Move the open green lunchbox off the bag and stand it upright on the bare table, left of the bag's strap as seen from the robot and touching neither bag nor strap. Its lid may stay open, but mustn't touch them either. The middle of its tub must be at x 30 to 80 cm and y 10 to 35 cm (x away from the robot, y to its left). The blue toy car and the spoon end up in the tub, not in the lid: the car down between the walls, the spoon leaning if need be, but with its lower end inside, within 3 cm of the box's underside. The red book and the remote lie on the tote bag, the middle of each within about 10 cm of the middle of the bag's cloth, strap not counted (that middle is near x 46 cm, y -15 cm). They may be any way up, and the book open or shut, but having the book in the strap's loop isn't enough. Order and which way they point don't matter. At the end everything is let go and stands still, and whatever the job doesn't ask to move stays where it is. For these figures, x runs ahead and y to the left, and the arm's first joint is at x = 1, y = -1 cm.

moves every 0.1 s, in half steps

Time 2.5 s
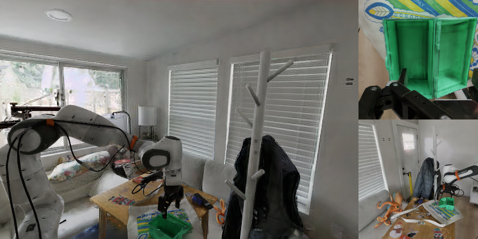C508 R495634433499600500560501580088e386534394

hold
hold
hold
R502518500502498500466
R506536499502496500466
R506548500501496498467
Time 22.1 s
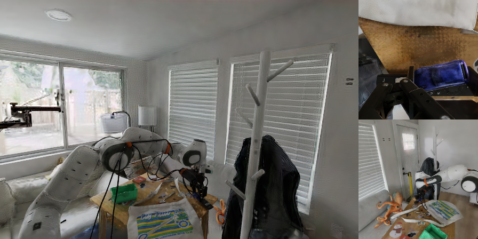C508 R531650493500600500451500587071e433561426

R495374497
R495406497
R495444497
R498480499
hold
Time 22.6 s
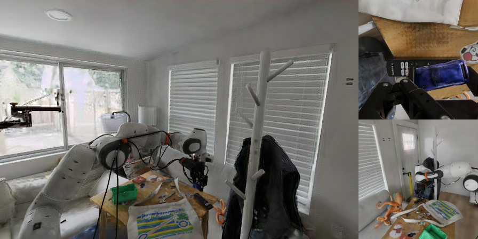C508 R531635493500600500451500587071e430558425

hold
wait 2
R489500505500496500490e494496500
R464494519500486500490e479484499
R422484542500470502490e456466499
R371472561500452500490e426444494
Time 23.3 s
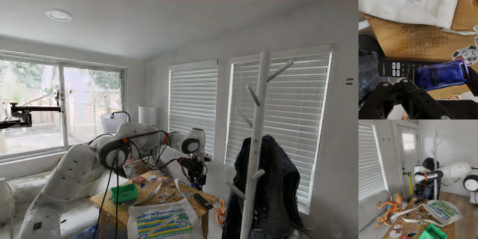C508 R526636497499600500444499583071e428557425

R318460571500436500490e393420484
R272454568500422498490e364404466
R241456551501412496490e344396445
R222466527503404495490e333398418
R299480497503432495490e371422423
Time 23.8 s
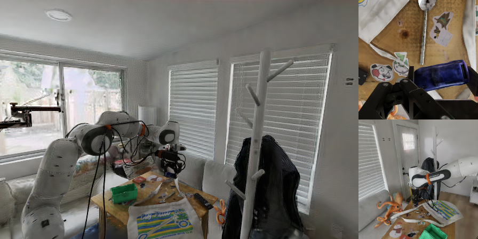C508 R485629514496600498410497543071e409545423

R299490472505432495490e373432406
R295502457507424494490e376442391
R274514446507414494490e374448375
R268520433507414494490e376458362
R290522421507420494490e388470357
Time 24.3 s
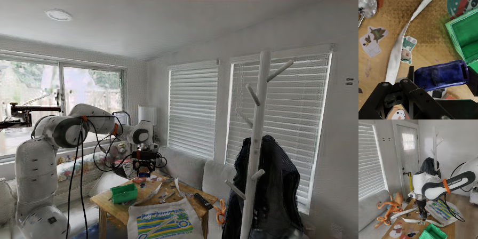C508 R444630510497600496400496493071e390536409

R328524415509430494490e406482363
R373522423511444493490e428490380
R419518440511462495490e449496406
R460510463509478496490e469500436
R487502481510490498490
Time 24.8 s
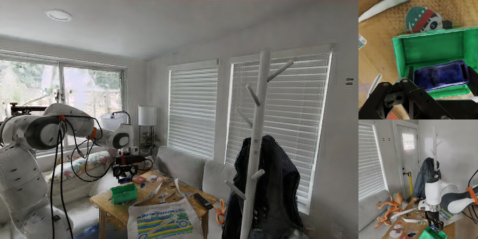C508 R423634499499600496407497463071e380534394

R499500494510496498490
R502498500510500498490
R504498501508500498490
R504496501508500498490
R502496500508500498490
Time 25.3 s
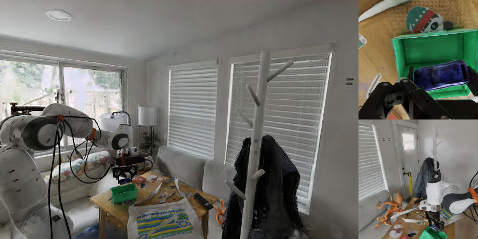C508 R423634499499600498407499462071e379534392

R500496498
R498496499
hold
hold
hold
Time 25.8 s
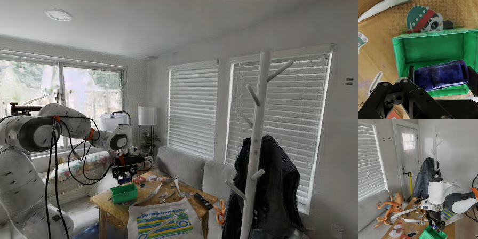C508 R423633498500600501407500462071e378534390

hold
hold
hold
hold
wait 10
R500516502
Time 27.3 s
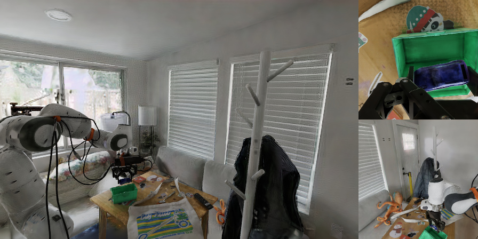C508 R423634499500600500407500462071e378534391

R500536502498502500490
R498550500
R497558497
R497558495
R496554493
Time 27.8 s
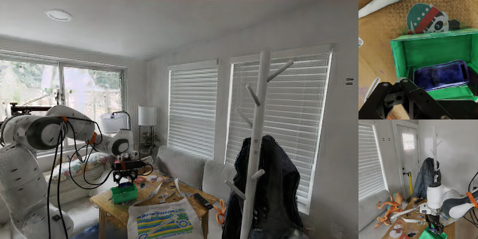C508 R423641500499600500407499462071e380534394

R494550493
R494548493
R494548491
R494546491
R492534492
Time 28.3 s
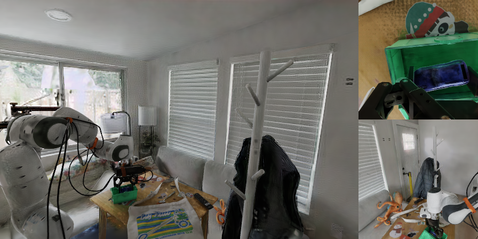C508 R424650500499600499407499463071e382534398

R492520492
R492510494501502498514
R492504494501502498507
R492504492501502498507
R491504490
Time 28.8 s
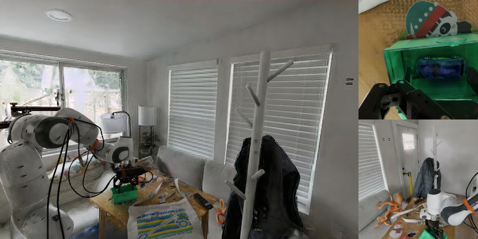C508 R424651500499600500407499463078e382534398

R491482490
R494456491
R496416493500500498460
R498382490498500500460
R498400490498500500460
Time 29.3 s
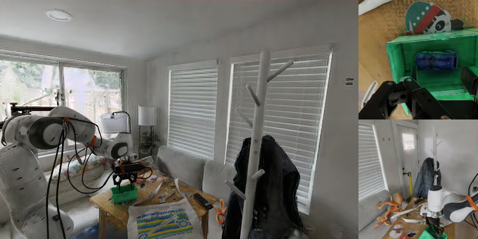C508 R423643500500600501407501463058e380534395

R498430490498500500470
R497466488496502501480
R499488488494502501491
R499494490494502501500
R500494492
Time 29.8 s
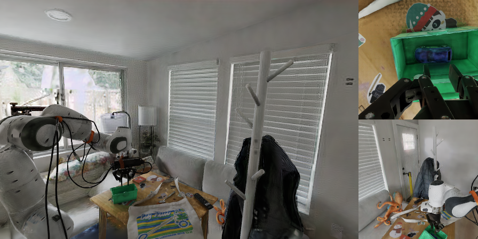C508 R423637499500600501407501463033e379534391

R501494496
R501494498
R504496499
R504498501
R504500501
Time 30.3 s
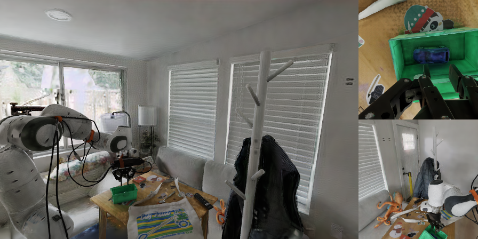C508 R422636499500600500407500464033e379534391

R504500501
R504502499
R504502499
R504502499
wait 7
R514500507500506502500e507500511
R557502521500526502500e521500536
R618506536501554504500e547502571
R685518546501580504500e576508605
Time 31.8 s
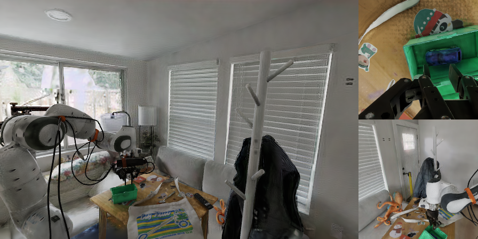C508 R431636500500600500402500479033e382534396

R742534544501598504500e605520628
R774554532499608502500e625534637
R703548527498578500500e597530607
R692554516498574499500e596538595
R665548510499568496500e585540575
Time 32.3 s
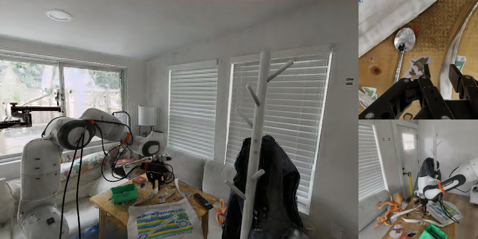C508 R473643501498600499406498535033e398538413

R636536507501556496500e568534555
R589522509501534496500e544524536
R547510513501518498500
R517500516503508497500
R503496514
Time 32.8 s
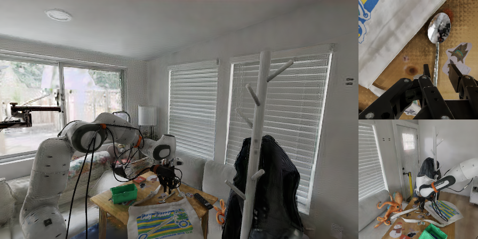C508 R487647500498600499415499552033e406542420

R501496510
R498496509
R498498509
R500498506
hold
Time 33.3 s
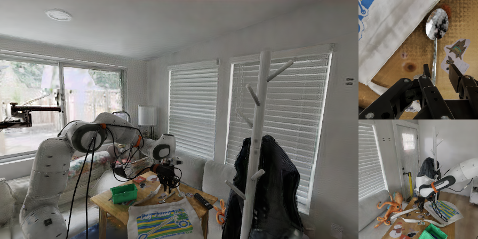C508 R487647502499600500415500553033e406542420

hold
hold
hold
R497502497
R498502499
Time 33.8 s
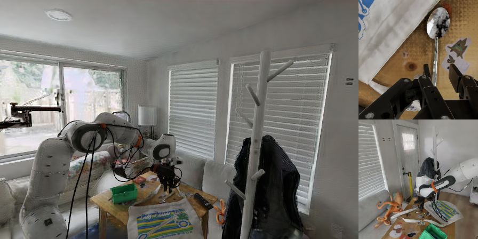C508 R487647502500600500415500553033e406542420

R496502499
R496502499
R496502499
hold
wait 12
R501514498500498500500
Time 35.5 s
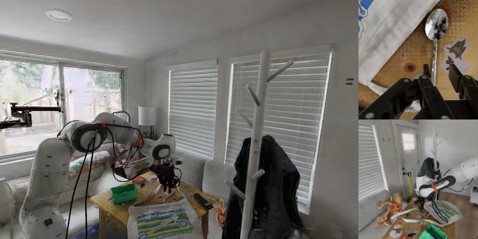C508 R486647502500600500415500553033e406542419

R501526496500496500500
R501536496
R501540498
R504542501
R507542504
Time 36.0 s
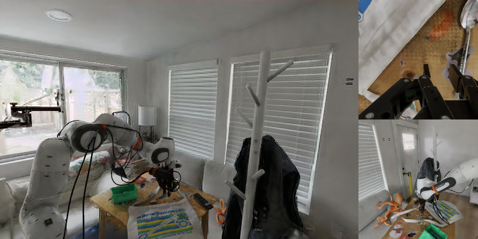C508 R486652500500600500415500552033e406542420

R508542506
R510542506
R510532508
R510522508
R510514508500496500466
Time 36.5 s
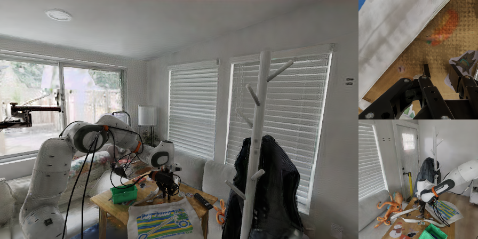C508 R486656500500600500415500552031e407543421

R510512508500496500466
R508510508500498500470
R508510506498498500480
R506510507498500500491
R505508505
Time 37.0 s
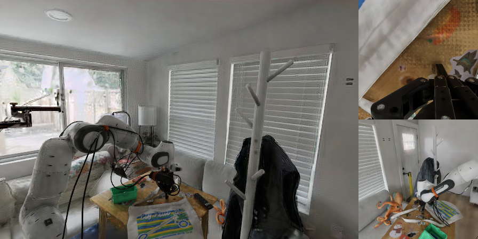C508 R486657500500600501414500551000e407543421

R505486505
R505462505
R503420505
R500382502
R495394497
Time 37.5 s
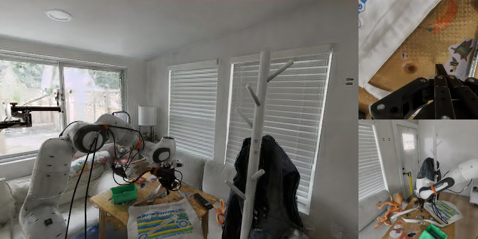C508 R488649503501600501414500551000e407543421

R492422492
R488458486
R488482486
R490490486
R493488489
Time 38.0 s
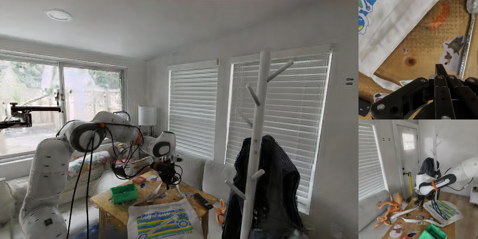C508 R487643502500600501414499551000e405542419

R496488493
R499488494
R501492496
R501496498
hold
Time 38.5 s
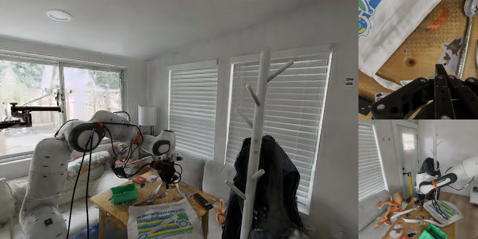C508 R487641501500600500414500551000e405541418

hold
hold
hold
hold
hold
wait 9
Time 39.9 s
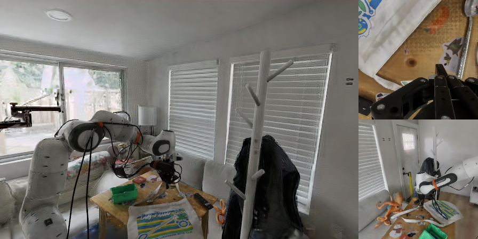C508 R487641501500600500414500552000e404541418

R480510501500502500514
R457518501500504500506
R443522502502504500511
R440518501
R448510497503504497506
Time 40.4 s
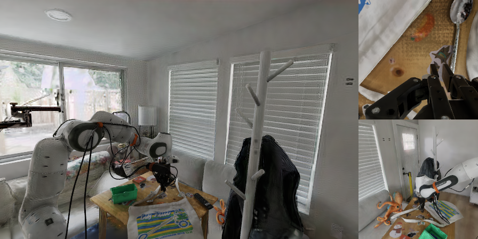C508 R479646502498600498415499553014e403541418

R457504492503504497500
R469498491505504495500
R475496492505504495506
R480496493505504495506
R480498495505502497500
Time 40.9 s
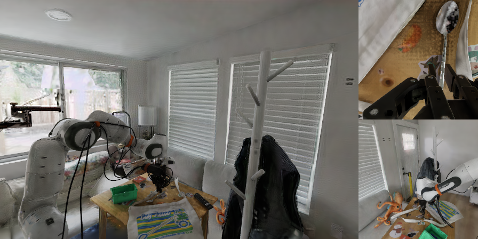C508 R474647502498600498416500555020e401540416

R481498497505502497500
R479498497505502497500
R481496499505502497500
R485494498505502497500
R491492498505502497500
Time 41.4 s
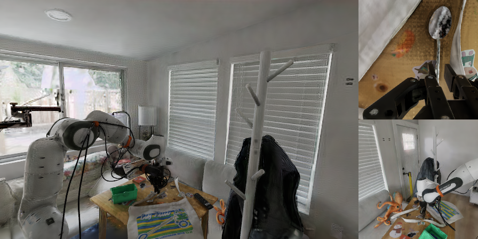C508 R471648502498600498417500556020e400539416

R495492497505500497500
R498490499505500497500
R500490498505500497500
R500490498505500497500
R498492499
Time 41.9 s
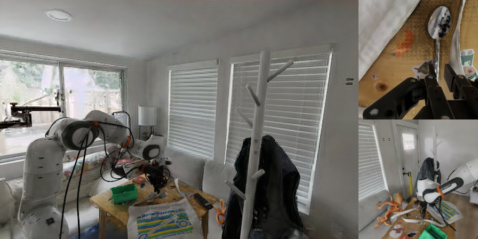C508 R471648502499600499417500556020e399539415

R497494497
hold
hold
hold
hold
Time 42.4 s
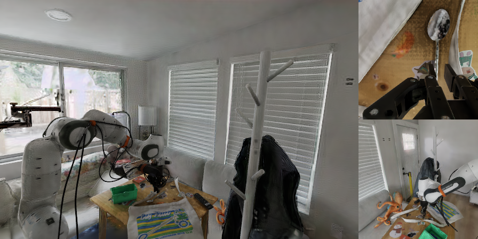C508 R470647501500600500417500556020e398538413

R503502503
R503502503
R503502503
R503502503
R503502503
R503502503
R503502503
R503502503
R503502503
R503502503
R503502503
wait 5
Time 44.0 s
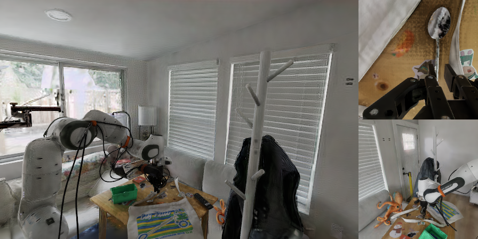C508 R471647501500600500417500556020e398538414

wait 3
R497516497
R499528496500496500500
R499534494
R499538494
R497534495
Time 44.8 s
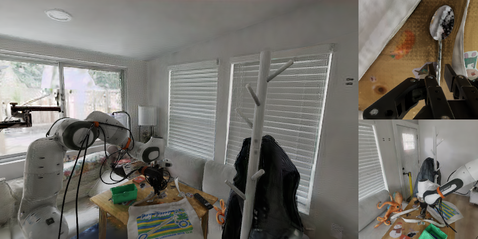C508 R471651502500600500417500555020e400539415

R494530493
R494522493
R494520493
R494518493
R494520493
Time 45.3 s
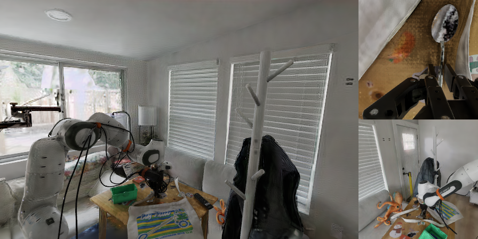C508 R471655502500600500417500555020e401540417

R494520493
R494516493
R495512495
R495508495
R494508493
R494508493
R494508493
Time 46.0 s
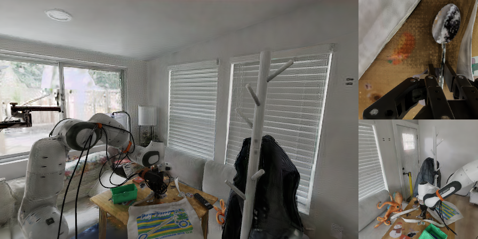C508 R471656502500600500416500555020e401540417

R494508493
R494508493
R494508493500498500480
R494508493500498500480
R492508494500500500483
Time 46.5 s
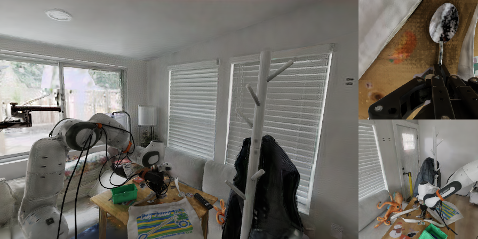C508 R472656502500600500416500554006e401540417

R490508494498500500493
R490508494498500500494
R490508494498500500494
R490484494
R490460494
R490418494
R490376494
R490384494
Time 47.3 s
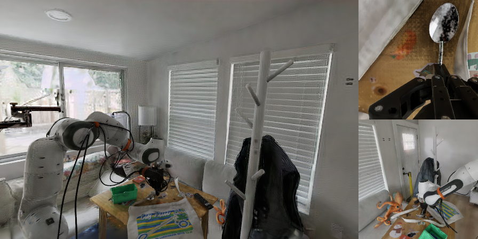C508 R471650502500600501416500554006e399539415

R491410496
R490448494
R492472494
R495482495
R495482495
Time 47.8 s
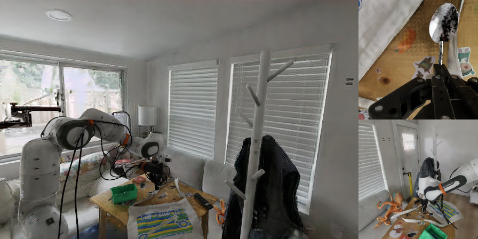C508 R471643501500600501416500554006e397538412

R498482499
R498482500
R500488500
R500494500
hold
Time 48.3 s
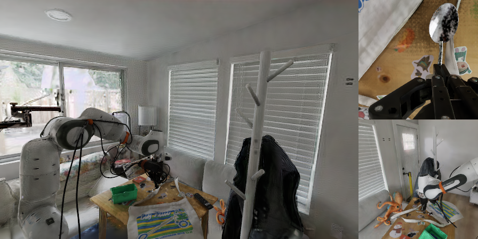C508 R470641501500600500416500554006e397537412

hold
hold
R501502498
hold
hold
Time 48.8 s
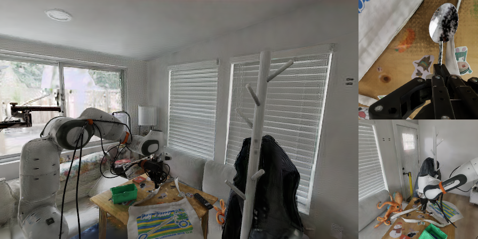C508 R470641501500600500416500554006e396537411

hold
R489482499507506496494
R479464499516514490494
R456446497525522483494
R435438494531528476494
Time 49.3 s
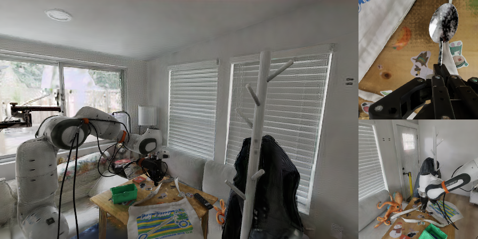C508 R468636502504600505420500561006e393536407

R414444487534530473494
R401456482536530470494
R398470478533530469494
R399480476531530469494
R403486475529530468494
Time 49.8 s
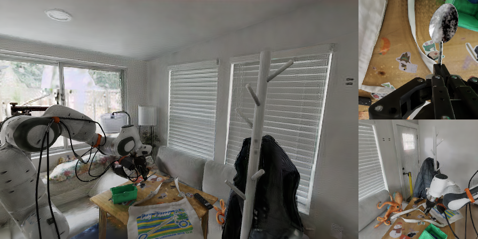C508 R451628503524595520434501575006e376535390

R407486476529528468494
R413486474529528466494
R417484475527530466494
R425496473525528467494
R432508476521526468494
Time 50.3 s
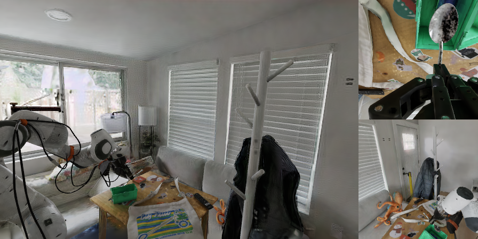C508 R432627501546585527449501586006e358539379

R457526478516518475494
R479538481511510485494
R498544484508504492494
R504546491505502497494
R503544497
